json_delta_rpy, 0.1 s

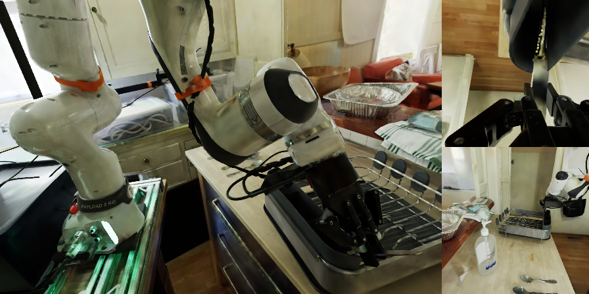R 514 -305 168, 26 -56 -79, 91 42 0, 20. Camera 284 -546 509, 5 90 -43, 99 -11 -11

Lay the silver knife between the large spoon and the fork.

{"arm": {"position": {"x": 0.0, "y": -0.8, "z": 9.7}, "rotation": {"roll": -0.1, "pitch": 0.0, "yaw": 0.2}, "grip": 0.00}}
